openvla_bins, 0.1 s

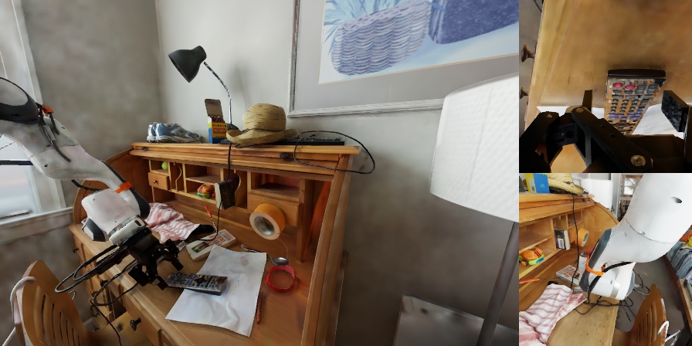R -267 319 510, 67 74 2, 18 -19 97, 69. Camera 435, 1 -98 -19

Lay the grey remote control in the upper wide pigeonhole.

129 129 128 128 128 128 199
